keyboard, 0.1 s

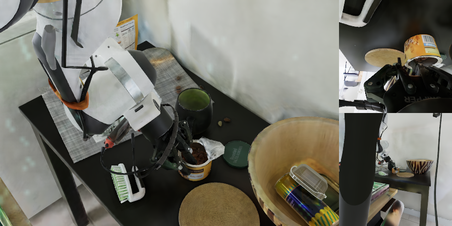R 44 686 486, 56 76 -32, 49 0 87, 31. Camera 745, 0 72 69, 100 0 0

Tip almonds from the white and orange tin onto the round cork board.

> x31
